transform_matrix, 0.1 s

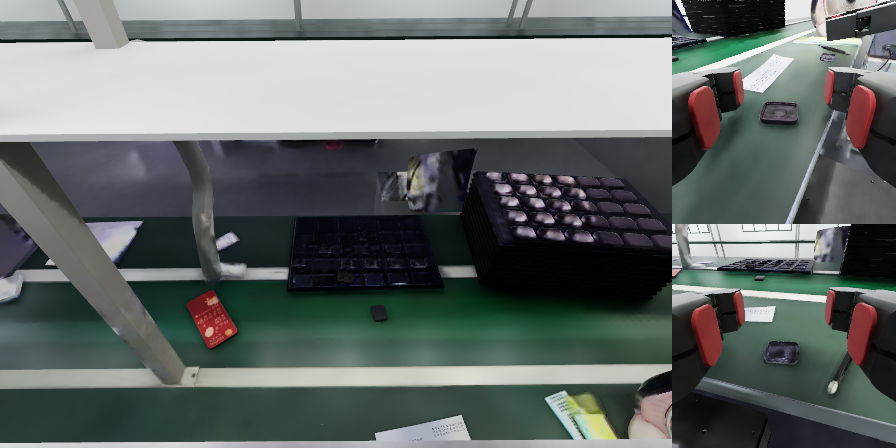R 230 -330 812, 94 25 -23, 25 -97 -1, 106. L 219 -58 777, 45 -86 -24, -89 -46 -5, 106. Base. Camera 133 0 1529, 74 0 -68, 0 -100 -1
right matrix: 0.226 0.250 0.941 0.230 0.048 -0.968 0.246 -0.330 0.973 -0.010 -0.231 0.812; gripper: 0.106
left matrix: 0.072 -0.888 0.455 0.219 -0.236 -0.458 -0.857 -0.058 0.969 -0.046 -0.243 0.777; gripper: 0.106
base: 0.000 0.000 0.000

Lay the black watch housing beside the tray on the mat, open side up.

right matrix: 0.225 0.249 0.942 0.230 0.047 -0.968 0.245 -0.330 0.973 -0.011 -0.230 0.812
left matrix: 0.071 -0.886 0.457 0.221 -0.232 -0.461 -0.857 -0.058 0.970 -0.045 -0.239 0.796
